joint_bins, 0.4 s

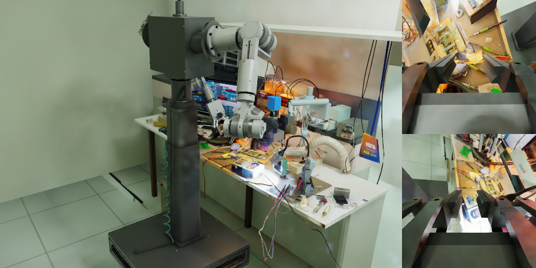R joints 69 -88 -102 -111 30 48 -69, 297 -123 228, 39 59 -71, 92 -15 37, 29. L joints 32 56 22 -99 -20 27 -18, 469 156 156, 14 -47 -87, -94 22 -26, 50. Torso joints 176. Base. Camera -896 -1446 907, 56 76 -34, 81 -59 0

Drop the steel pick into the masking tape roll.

128 128 128 128 128 128 128 104 154 114 92 123 136 118 98 196 128 128 128 128
